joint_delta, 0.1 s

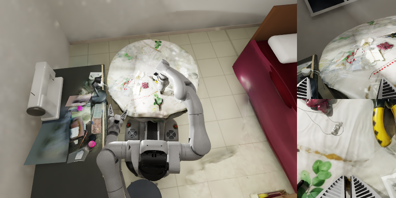R joints 25 5 -146 -49 112 -63 31, 571 -71 14, 0 0 -100, 73 -68 0, 9. L joints 155 -18 -4 -168 28 18 -27, 364 263 122, 94 1 -35, -11 -94 -31, 119. Camera -163 20 1300, 46 1 -89, 3 -100 0

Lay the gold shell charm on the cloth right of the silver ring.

R511500500495494498512495
